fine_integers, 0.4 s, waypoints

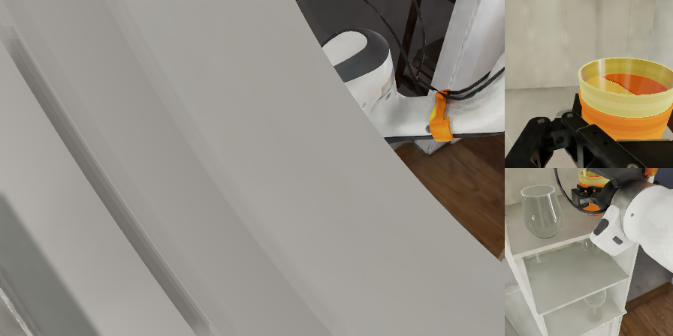R 630 95 331, 94 -33 -10, -33 -94 -1, 73. Camera 76 670 931, 39 -50 -77, -78 -62 0
63025,9510,33079,21512,-3717,19407,7270

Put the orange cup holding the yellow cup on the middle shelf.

52571,12840,32285,21552,-3613,19445,3288
